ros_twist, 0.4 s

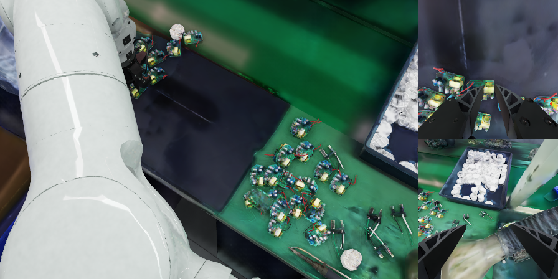R 357 -316 229, 53 14 -83, 25 -97 -1, 89. L 306 567 21, 0 0 -100, -100 2 0, 30. Camera 39 141 805, 31 20 -93, 55 -83 0

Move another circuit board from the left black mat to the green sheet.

right_twist: {linear: {x: 0.000, y: 0.000, z: 0.000}, angular: {x: 0.00, y: 0.00, z: 0.00}}
right_gripper: {position: 0.089}
left_twist: {linear: {x: 0.000, y: 0.001, z: -0.001}, angular: {x: 0.00, y: 0.00, z: 0.01}}
left_gripper: {position: 0.026}
